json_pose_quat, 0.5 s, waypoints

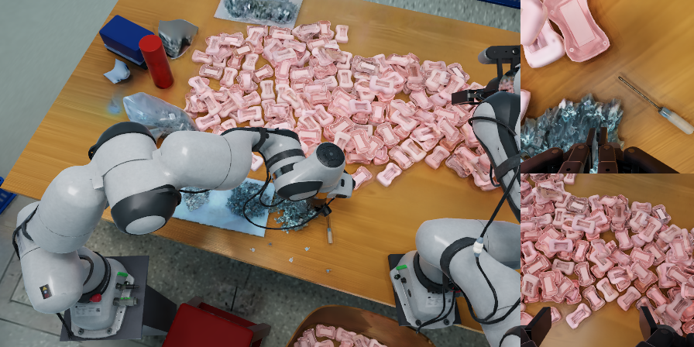R 348 -530 407, 47 1 -88, 1 -100 0, 90. L 207 -157 61, 1 1 -100, -81 -58 -1, 7. Camera -227 12 1225, 43 -1 -90, -3 -100 0
{"right": {"position": [0.348, -0.530, 0.407], "rotation": [0.002, -0.970, -0.006, -0.242], "gripper": 0.090}, "left": {"position": [0.207, -0.157, 0.061], "rotation": [0.006, -0.889, 0.457, -0.002], "gripper": 0.007}}

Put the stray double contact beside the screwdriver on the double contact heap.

{"left": {"position": [0.213, -0.144, 0.051], "rotation": [0.003, -0.869, 0.495, 0.001], "gripper": 0.000}}
